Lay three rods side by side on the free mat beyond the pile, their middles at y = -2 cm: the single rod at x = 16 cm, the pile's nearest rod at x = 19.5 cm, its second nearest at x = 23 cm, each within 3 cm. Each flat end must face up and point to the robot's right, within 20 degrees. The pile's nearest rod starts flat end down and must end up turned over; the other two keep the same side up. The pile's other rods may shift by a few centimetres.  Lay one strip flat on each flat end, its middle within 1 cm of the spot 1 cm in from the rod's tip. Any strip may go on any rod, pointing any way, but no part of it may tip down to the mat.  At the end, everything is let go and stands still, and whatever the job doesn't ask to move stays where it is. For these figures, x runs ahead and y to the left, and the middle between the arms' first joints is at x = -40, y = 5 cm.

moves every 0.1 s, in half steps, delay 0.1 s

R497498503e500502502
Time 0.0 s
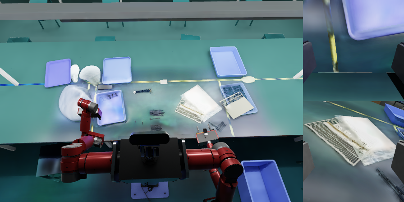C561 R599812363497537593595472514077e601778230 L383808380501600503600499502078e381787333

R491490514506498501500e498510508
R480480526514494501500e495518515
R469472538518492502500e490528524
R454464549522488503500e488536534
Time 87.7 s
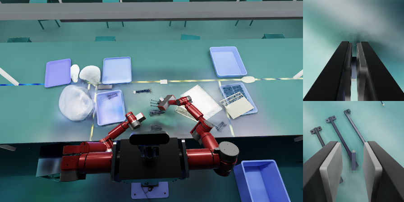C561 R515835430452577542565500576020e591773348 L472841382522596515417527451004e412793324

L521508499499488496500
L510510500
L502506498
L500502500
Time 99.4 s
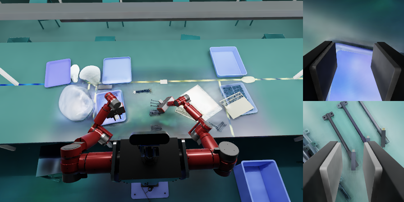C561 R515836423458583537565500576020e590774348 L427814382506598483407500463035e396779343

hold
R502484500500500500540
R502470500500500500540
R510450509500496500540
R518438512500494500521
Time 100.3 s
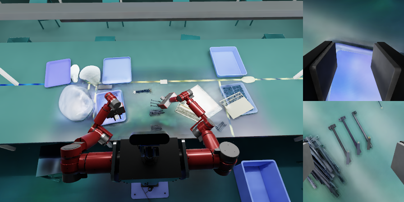C561 R519823425457583534563500578077e594770351 L427814382506598483407500463035e396779343

Re495508495
hold
hold
hold
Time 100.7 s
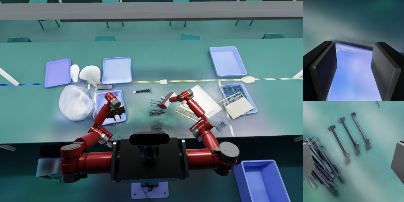C561 R519823425456583535563500578077e593771351 L427814382506598483407500463035e396779343

hold
hold
hold
hold
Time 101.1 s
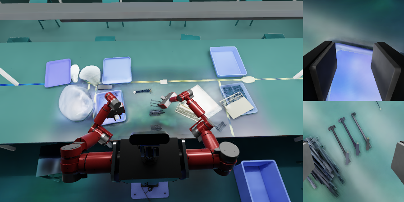C561 R519822425456583535563500578077e593771351 L427814382506598483407500463035e396779343

hold
hold
hold
hold
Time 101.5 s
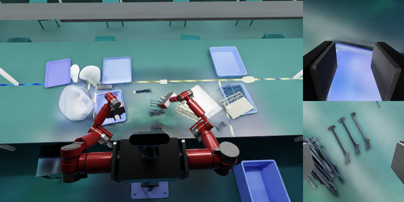C561 R519822425456583535563500578077e593771351 L427814382506598483407500463035e396779343

hold
hold
hold
hold
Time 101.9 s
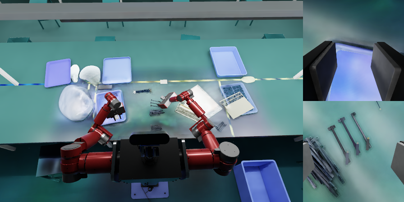C561 R519822425456583535563500578077e593771351 L427814382506598483407500463035e396779343

done
